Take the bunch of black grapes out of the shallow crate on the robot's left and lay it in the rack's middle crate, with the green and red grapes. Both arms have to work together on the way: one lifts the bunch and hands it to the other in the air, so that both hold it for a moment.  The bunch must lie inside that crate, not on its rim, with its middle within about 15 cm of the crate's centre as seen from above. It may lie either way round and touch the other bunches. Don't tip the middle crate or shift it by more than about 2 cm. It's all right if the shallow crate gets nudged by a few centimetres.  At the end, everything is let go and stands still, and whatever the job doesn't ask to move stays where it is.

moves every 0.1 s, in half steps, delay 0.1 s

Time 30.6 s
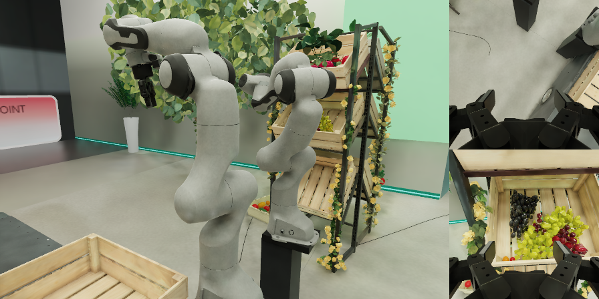C512 R575520655567533566570501429076e568499500 L424522529521598501503500400078e480495442

done
